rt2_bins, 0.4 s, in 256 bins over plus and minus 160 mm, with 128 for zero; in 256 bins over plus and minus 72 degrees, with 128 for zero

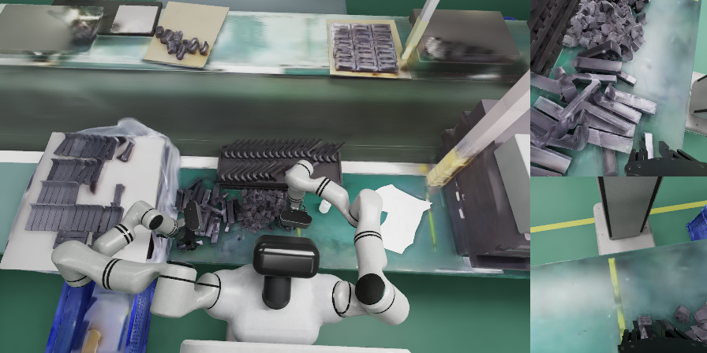R 298 -55 53, -18 1 -98, 12 99 -1, 32. L 217 292 54, 8 -23 -97, -95 -30 0, 26. Camera -108 30 1233, 46 2 -89, 6 -100 1

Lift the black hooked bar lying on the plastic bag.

0 129 130 119 128 128 128 124 128 126 118 128 128 125 148
